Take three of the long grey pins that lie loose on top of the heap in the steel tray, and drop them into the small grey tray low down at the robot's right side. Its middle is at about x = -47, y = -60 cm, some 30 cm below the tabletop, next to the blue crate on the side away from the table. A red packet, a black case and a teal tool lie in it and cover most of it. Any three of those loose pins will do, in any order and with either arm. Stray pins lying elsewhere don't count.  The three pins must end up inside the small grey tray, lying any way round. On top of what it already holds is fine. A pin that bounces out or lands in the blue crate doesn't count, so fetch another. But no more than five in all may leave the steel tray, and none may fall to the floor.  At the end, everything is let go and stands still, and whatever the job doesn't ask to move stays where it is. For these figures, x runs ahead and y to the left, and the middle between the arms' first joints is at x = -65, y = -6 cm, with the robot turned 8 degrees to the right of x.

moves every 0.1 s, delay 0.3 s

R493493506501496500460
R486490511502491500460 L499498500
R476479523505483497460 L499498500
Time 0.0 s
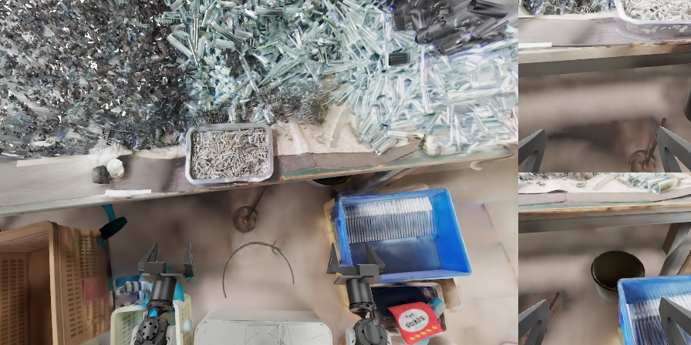C574 R560696257499535594600500500089e554688098 L438698258501536593600501499089e442687099

R467472532506476495467
R466473535506474492483
R470476535505476491495
R472484532503478490500
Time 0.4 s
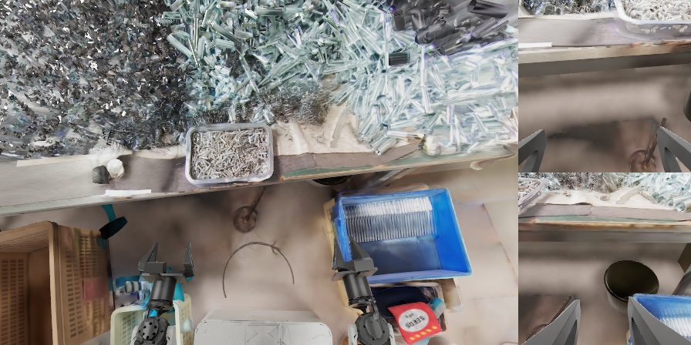C574 R552690262484531594598498518033e561690104 L438698258501536593600501499089e442687099

R473486530503478489500
R477490528502480488500
R480492527502482488500
R482494525501483488500
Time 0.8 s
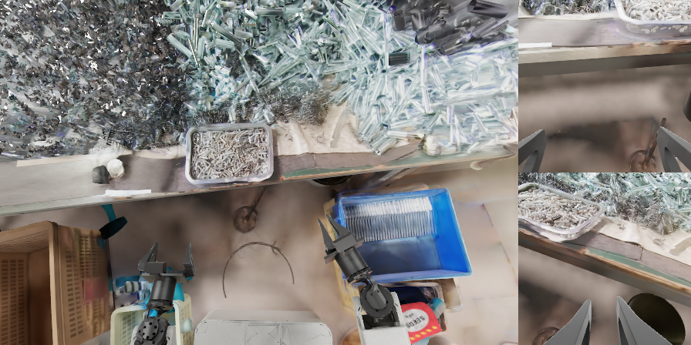C574 R538681274456529585586486549021e581692124 L438698258501536593600501499089e442687099

R483494523500484488500
R485495523500486487500
R485496523500487487500
R485497522500487488500
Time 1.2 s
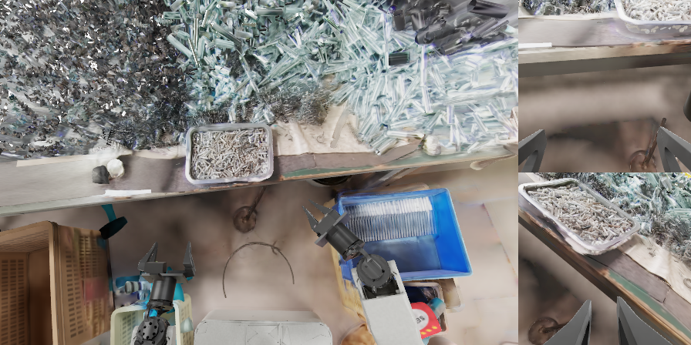C574 R528678283440536571567474569021e594689145 L438698258501536593600501499089e442687099

R486498522499487488500
R488498522499488488500
R487497522499489488500
R486497522498490488500
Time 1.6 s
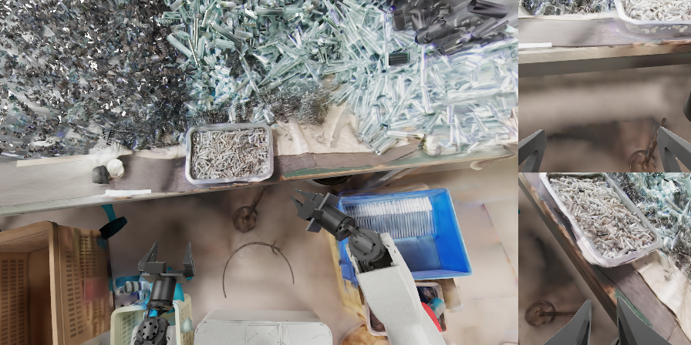C574 R520678289434547559547465581021e601684164 L438698258501536593600501499089e442687099

R486498522498490489500
R486498523498490488500
R486497523498491488500
R484496522497492489500
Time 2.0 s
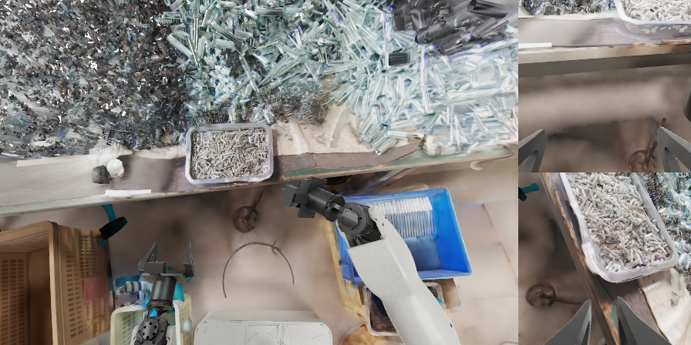C574 R514678295434560546527462588021e603677181 L438698258501536593600501499089e442687099

R488495516498495493500
R487495516498494493500
R485502516496493490500
R483501522496493487500
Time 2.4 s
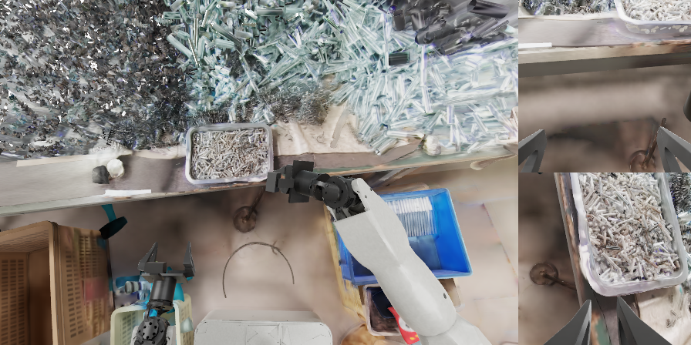C574 R509679302440572536510463592021e601669197 L438698258501536593600501499089e442687099

R478494524497493488500
R477493523496493487500
R477495525495494486500
R477499525494495484500
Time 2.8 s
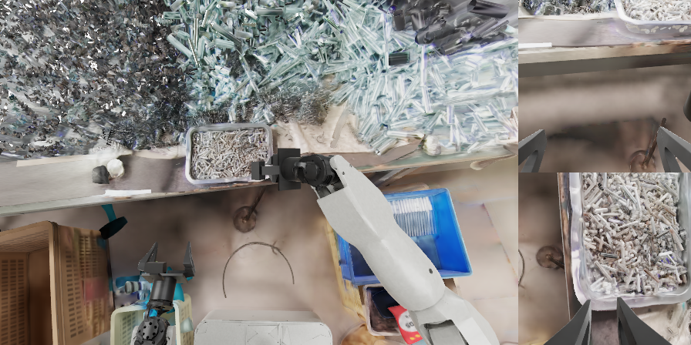C574 R504681308450583525496469595021e595662210 L438698258501536593600501499089e442687099

R476500525494497483500
R473500526494498482500
R474500524494500483500
R475501521493502484500
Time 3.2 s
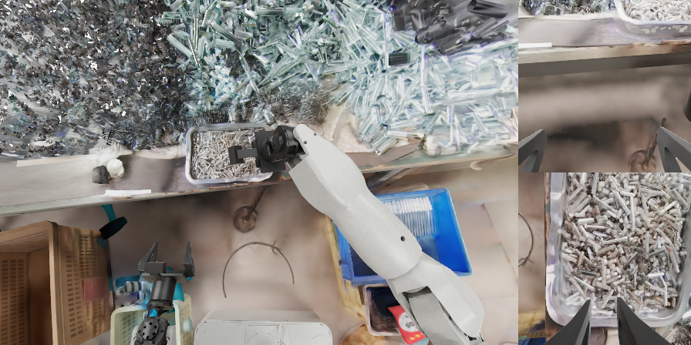C574 R496682316468594514483480596021e581650226 L438698258501536593600501499089e442687099

R481502516494503487500
R485503513495504490500e458472514
R490502508497503494500e473478510
R495500507498502496500
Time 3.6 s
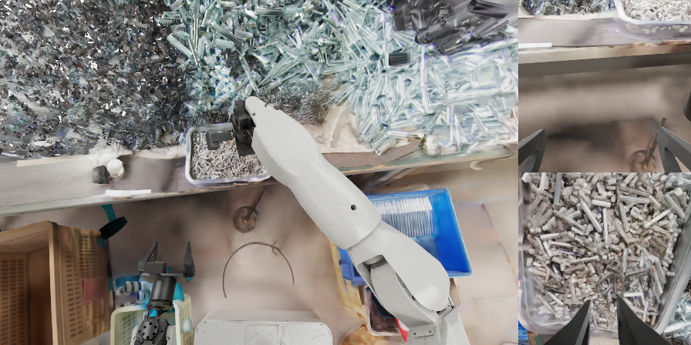C574 R488684324491599504480494598021e562638237 L438698258501536593600501499089e442687099

R501499506
R502501503
R501502500
R502503499
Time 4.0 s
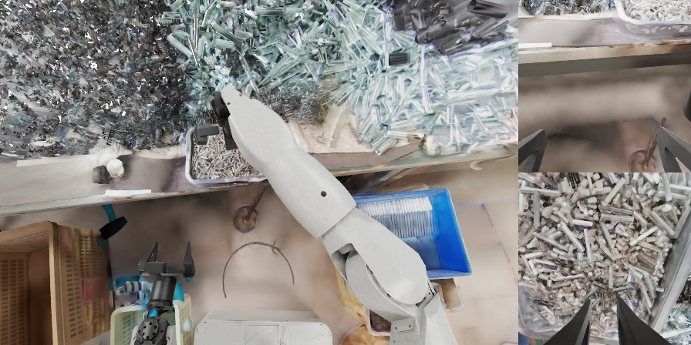C574 R484685327500600500483500599021e551631241 L438698258501536593600501499089e442687099

R502503499
R502503500
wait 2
R498506499
R496511500
R493514500
R492513500500499501500
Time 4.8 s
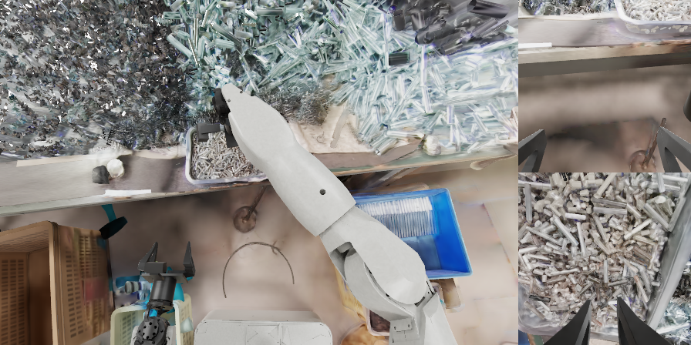C574 R485685328500600500484500599021e550630241 L438698258501536593600501499089e442687099

R493508499
R496506500e499496501
R498506501e500495502
R500503502
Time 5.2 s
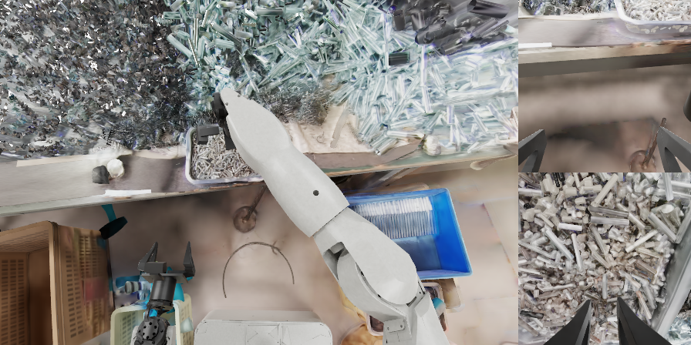C574 R483689328500600500483500599021e547632241 L438698258501536593600501499089e442687099

R499500504
R498501503
R498502501
R498502501
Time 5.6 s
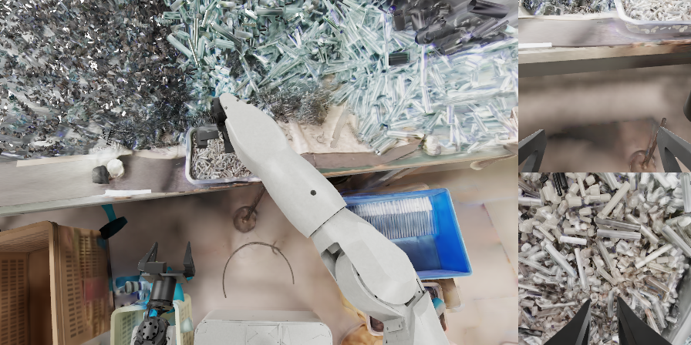C574 R482693327500600499483501599021e547631241 L438698258501536593600501499089e442687099

R499502501
R499503501
R499504501
R498504501e501496502
R499503501e501496502
R499502502
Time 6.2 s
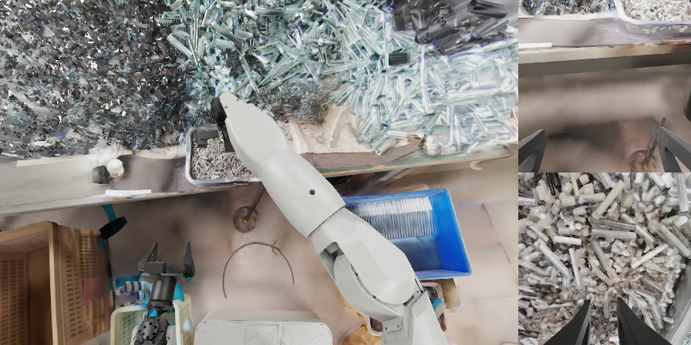C574 R482693327500600499483501599021e546631241 L438698258501536593600501499089e442687099

R500503500
R500503500
R500502500
R500502501
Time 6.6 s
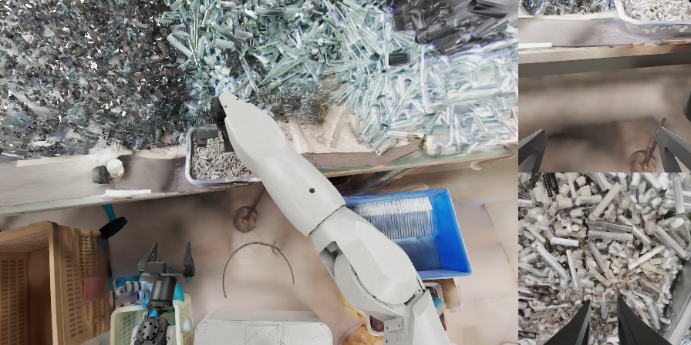C574 R482693328500600500483500598021e546630241 L438698258501536593600501499089e442687099

R500502500
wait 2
R500502500
R500502500
R500502500
R500502500501499500479
R500503500501499500479
R500503502501500500492
R500502501
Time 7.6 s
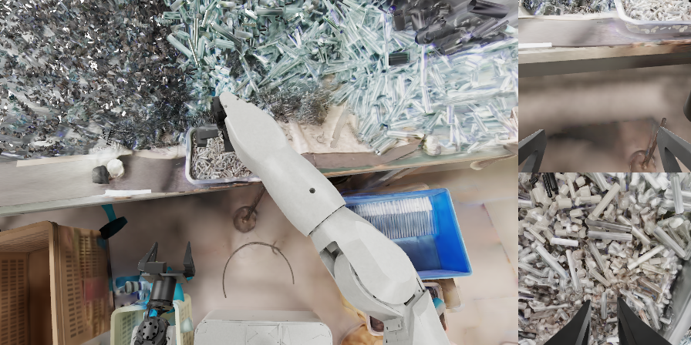C574 R482693328500600499483501598015e546630241 L438698258501536593600501499089e442687099

R502496501
R502489500
R505480497
R508471496
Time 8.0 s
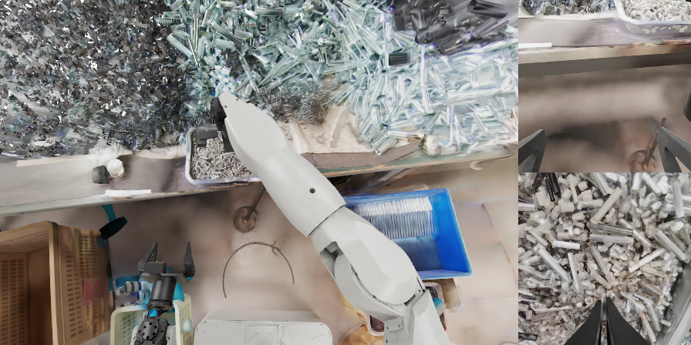C574 R481693328499600500483500598004e547630241 L438698258501536593600501499089e442687099

R509477499
R507486504e509489504
R503493502
R501494501
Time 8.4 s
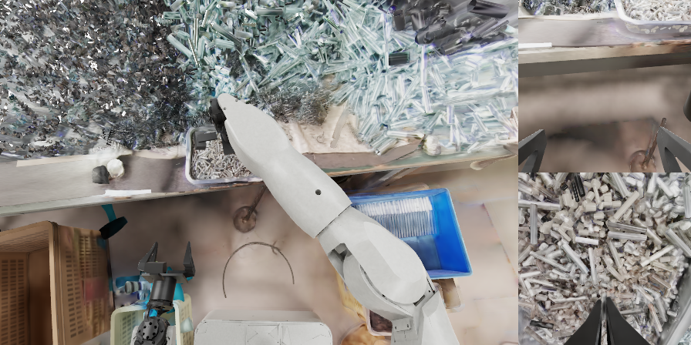C574 R482689325500600500481500598004e550629242 L438698258501536593600501499089e442687099

R500495501
R500495501
R500496500
R500497500
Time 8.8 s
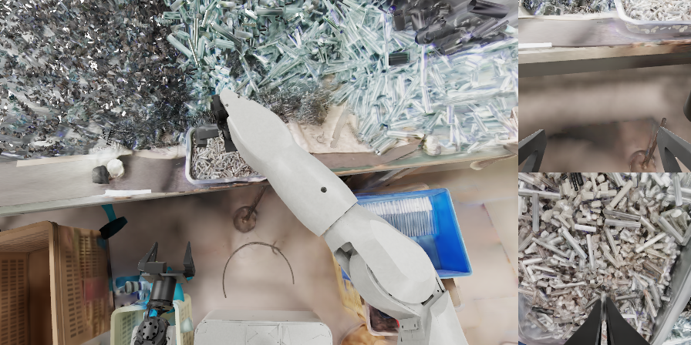C574 R483687326500600500481500598004e552627242 L438698258501536593600501499089e442687099

R500498500
hold
hold
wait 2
R504500496501498500496
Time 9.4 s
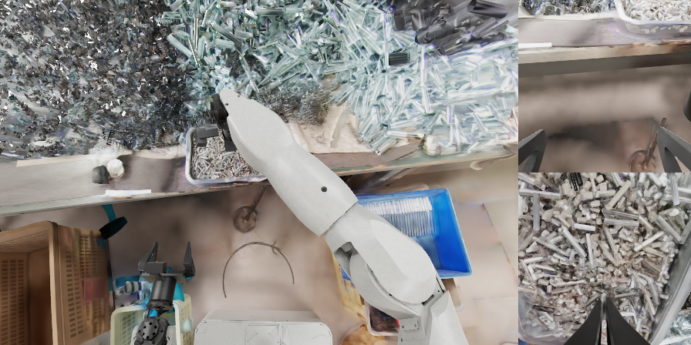C574 R483687326500600500482500598004e553627243 L438698258501536593600501499089e442687099

R507499493502497501496
R517500487503494503496
R524502482504492504496
R532504476504493505496
R534504475504493505496
R535504472505494505496e561507483
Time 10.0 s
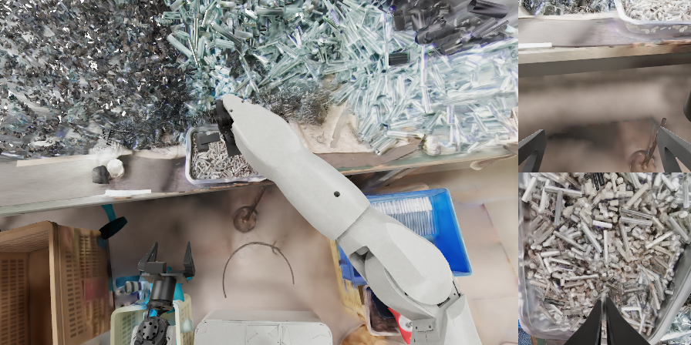C574 R485685322497600503475496597004e562628242 L438698258501536593600501499089e442687099

R534504470505494505496e560506479
R536503467504495505496
R538506464504496505496
R541509462503497505496
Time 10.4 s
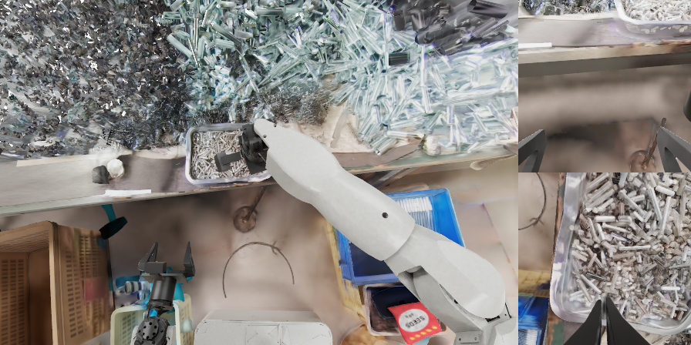C574 R496685312490599510467487593004e584632235 L438698258501536593600501499089e442687099

R541511460503498505496
R543513458503499504496
R544514457502499504496e552510455
R545517455501500503496e550508452
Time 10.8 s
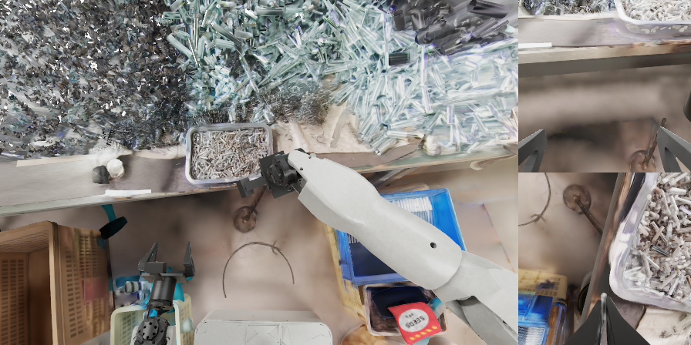C574 R508686299482597515463479591004e604635225 L438698258501536593600501499089e442687099

R546521453501500502496
R548525452500501501496
R549527450500502501496
R550531448499503500496e541495443
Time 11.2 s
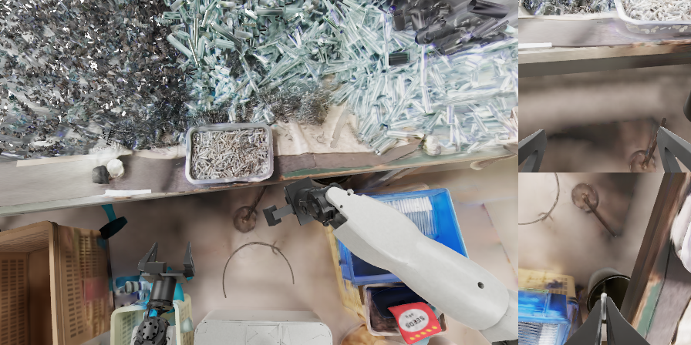C574 R523689284477595519463473589004e622638209 L438698258501536593600501499089e442687099

R552534446497503499496e538492442
R552537445496504498496
R551537446496504497496
R549535448495504496496
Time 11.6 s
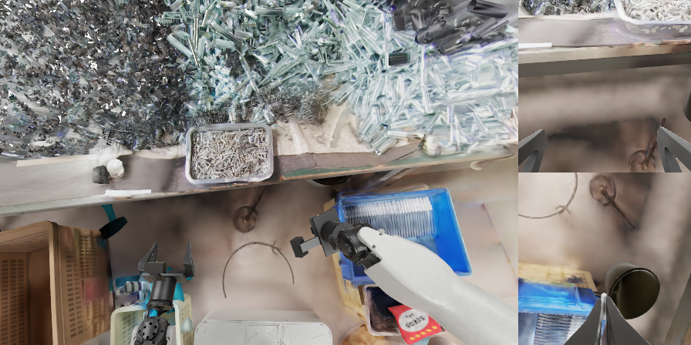C574 R539699266477595520466473590004e637636189 L438698258501536593600501499089e442687099

R548534449495504496496
R547532450495503495496
R547532449495503495496
R546532450495503495496
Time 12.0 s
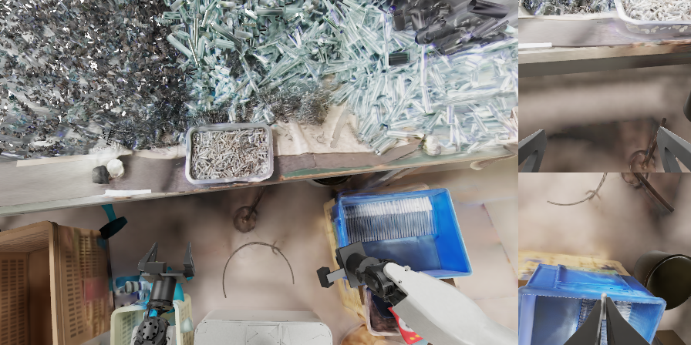C574 R558712246481597517470478593004e648630171 L438698258501536593600501499089e442687099

R547532450494503494496
R547532450494503494496
R546531452495503494496
R544537453494504494496
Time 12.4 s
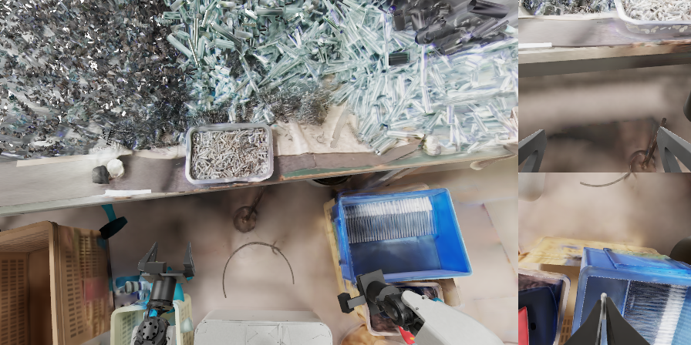C574 R575725226488599511473486595004e654622157 L438698258501536593600501499089e442687099

R543542455494505495496
R535551462496506496496
R527557467496507498496
R515556477497507499496e491531496
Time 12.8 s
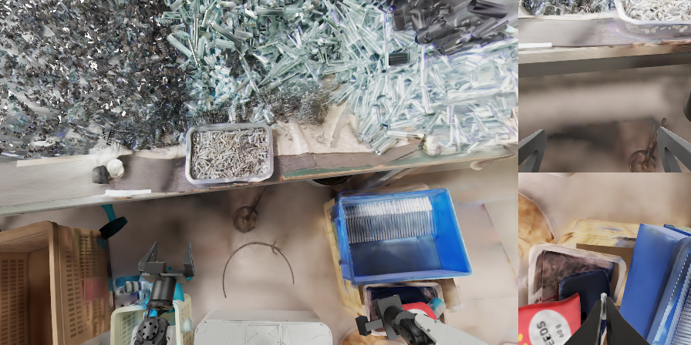C574 R592739208497600504478495597004e657617149 L438698258501536593600501499089e442687099

R506551484499506500496e489534496
R502541489501505501496e491529496
R499536485499504501496e492524497
R498519487498502500496
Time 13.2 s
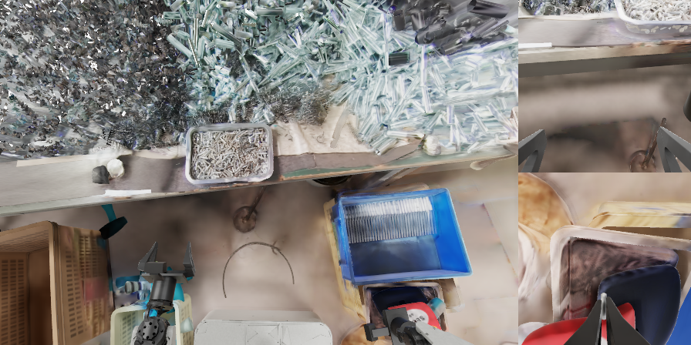C574 R604758197501600500486500599004e655623148 L438698258501536593600501499089e442687099

R497505494
R497500499
hold
hold
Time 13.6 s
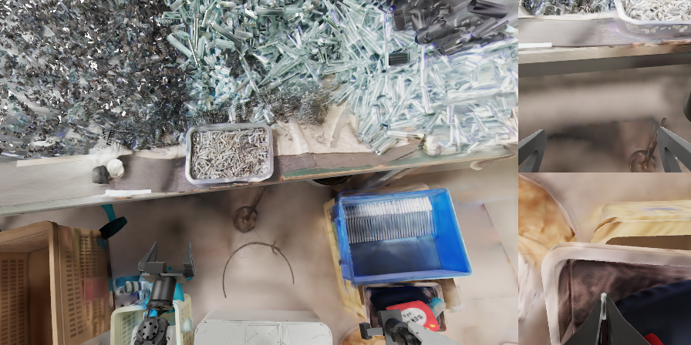C574 R604769194501600500490500600004e653630147 L438698258501536593600501499089e442687099

hold
R499500500500500501522
R500499500500500501522
R499488502500499500517
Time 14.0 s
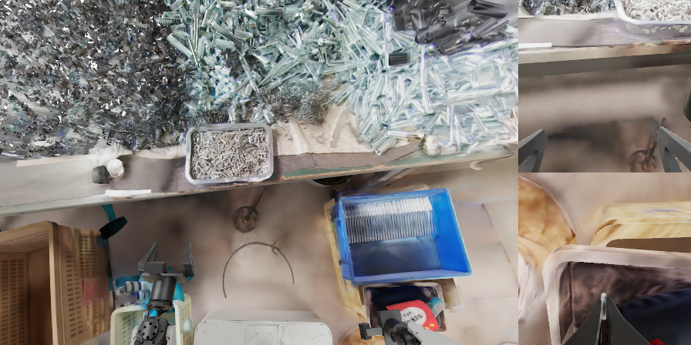C574 R603769194501600500490500600004e653630147 L438698258501536593600501499089e442687099

R498477504500498500500
R491455512501496500500
R487440520502494499500
R476438529504493500500
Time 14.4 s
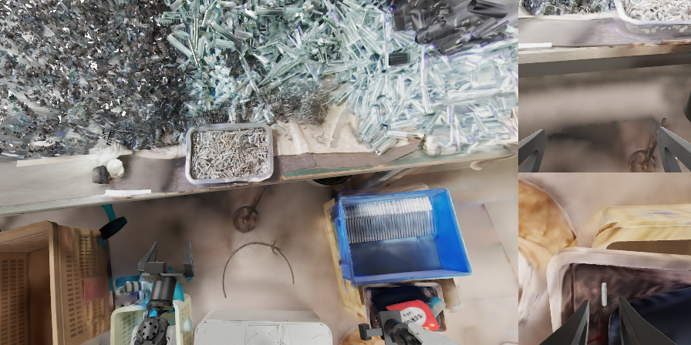C574 R602766194499600499490501599024e653628147 L438698258501536593600501499089e442687099

R470444535506493501500
R458456537505494503500
R452464540505494503500
R446470544506494504500
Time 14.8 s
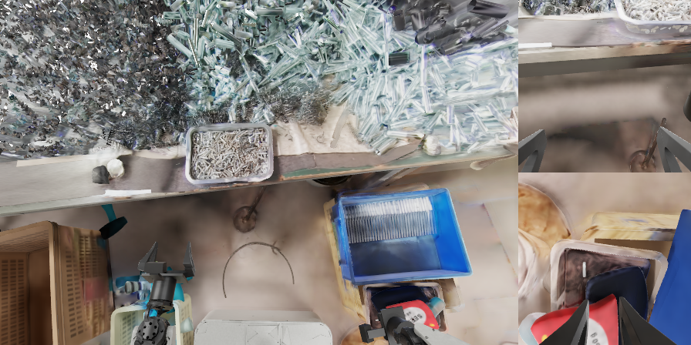C574 R595744202500600502482498598025e656619147 L438698258501536593600501499089e442687099

R443472545506494505500
R444471544506495504500
R445471544506495503500e480537527
R444471544506495504500e477538530
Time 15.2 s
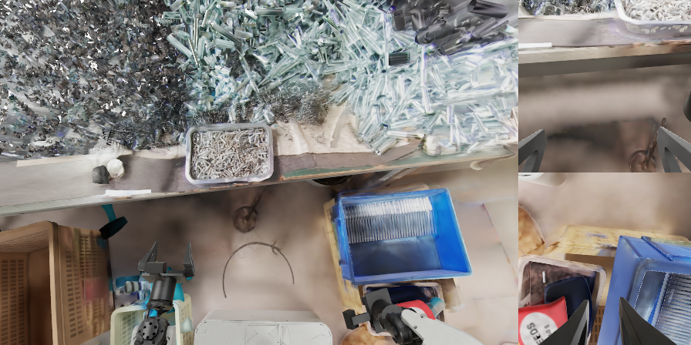C574 R578730217496600508475491596025e654624153 L438698258501536593600501499089e442687099

R442474540505496504500
R443477534502497503500
R443470545505497503500
R445468549506498503500
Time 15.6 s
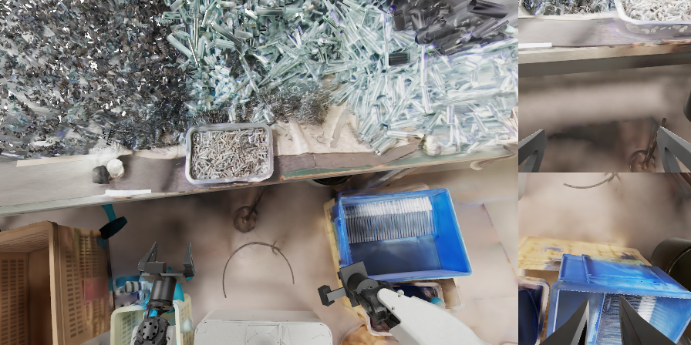C574 R558718236492598517469482593025e647637165 L438698258501536593600501499089e442687099

R445468547505498503500
R445470544504499502500e456524545
R445470543503500502500e452522544
R444471542502501502500e449517546
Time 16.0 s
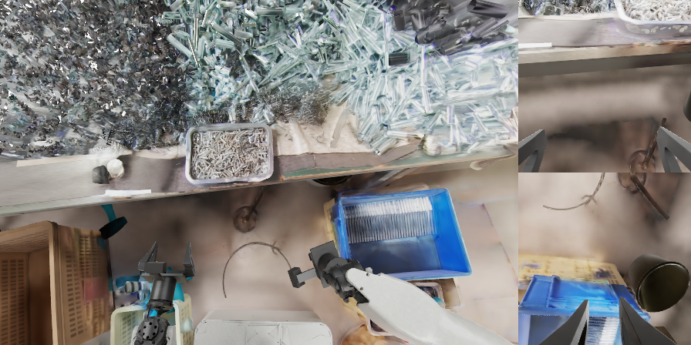C574 R537708251488597520467477592025e635647182 L438698258501536593600501499089e442687099

R442472541500502501500e446511549
R442469545501503501500e443505551
R441469545500503501500e441499550
R442472544499504500500e439494549
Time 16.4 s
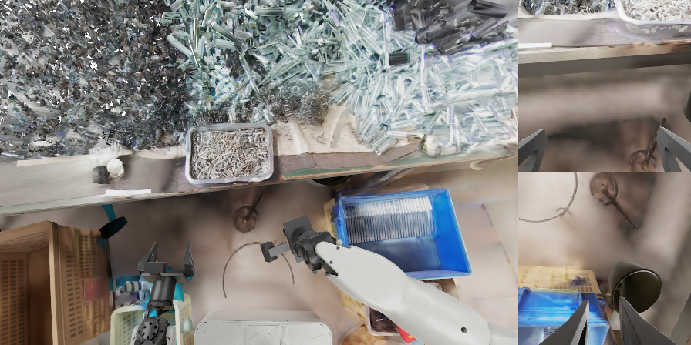C574 R520698267487597522468475591025e619654198 L438698258501536593600501499089e442687099

R442475542498505500500e437490547
R443479540496506499500e437486544
R445481538495507499500e436483540
R447485536494508498500e436481537
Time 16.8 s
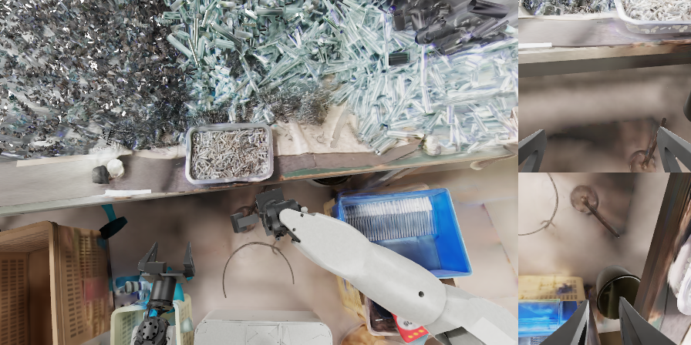C574 R502689282488597522474476593025e600654214 L438698258501536593600501499089e442687099

R449488534493509498500e435478532
R454496531492510497500e436478527
R458502529490511496500e436478523
R468505524491511496500e444480517
